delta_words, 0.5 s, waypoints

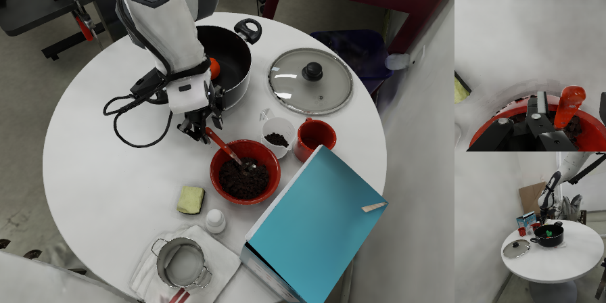R -36 582 349, 20 97 -11, 59 -3 81, 45. Camera 674, 0 89 46, 100 0 0

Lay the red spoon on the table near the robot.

R right 2 down 7 near 4 tipnear 2 tipleft 1 open 1
